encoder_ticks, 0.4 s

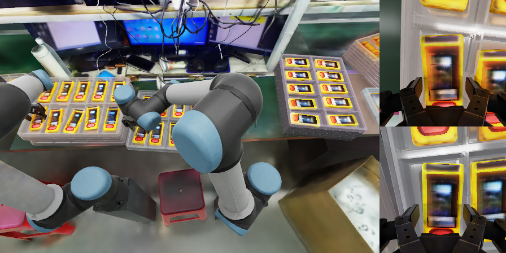R joints -134 -66 108 -133 -90 57, 291 194 47, 0 0 -100, -19 -98 0, 63. L joints -148 -81 116 -125 -90 27, 339 678 113, -1 -1 -100, 9 -100 1, 62. Camera -171 -40 925, 48 -1 -88, -3 -100 0
527,1296,3282,539,1025,2700,63,368,1129,3371,624,1024,2358,62

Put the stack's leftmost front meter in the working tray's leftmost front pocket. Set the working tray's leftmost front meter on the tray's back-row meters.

527,1298,3280,542,1026,2701,63,368,1130,3372,622,1023,2358,62
